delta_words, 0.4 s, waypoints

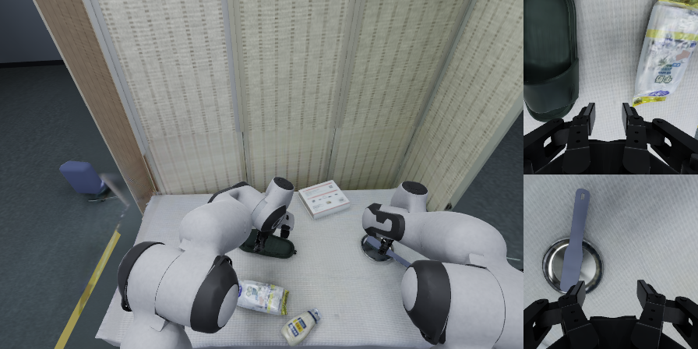R 434 938 539, 1 100 0, -57 1 -82, 60. L -47 937 548, -29 95 -10, -11 -14 -98, 32. Camera 1106, -2 71 70, 100 3 0

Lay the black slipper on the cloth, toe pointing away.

R right 33 down 42 away 40 cw 9 tipleft 1 open 1 L right 36 down 35 away 40 tipnear 2 cw 1 tipleft 5 open 1
